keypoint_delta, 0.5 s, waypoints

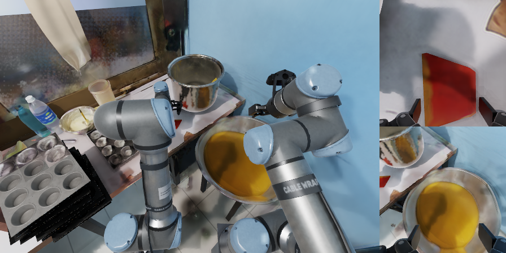R 285 497 465, 3 87 49, 100 -1 -5, 88. L -130 893 773, 7 100 6, -2 6 -100, 87. Camera 911, 0 77 64, 100 0 0

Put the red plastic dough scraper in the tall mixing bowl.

R500500500 L501515498501503500497498509
